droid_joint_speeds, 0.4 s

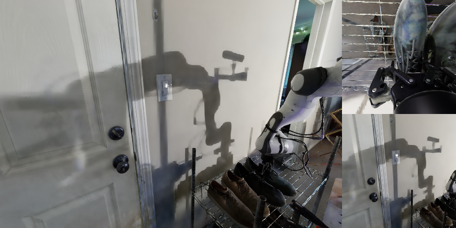R joints -47 65 3 -101 -8 166 -32, 416 -395 -187, 0 0 -100, 10 100 0, 87. Camera 141 554 476, 80 -55 -27, -57 -82 -4

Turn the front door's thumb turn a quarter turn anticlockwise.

[-0.03, -0.46, 0.02, -0.39, 0.00, -0.06, 0.00, 0.00]
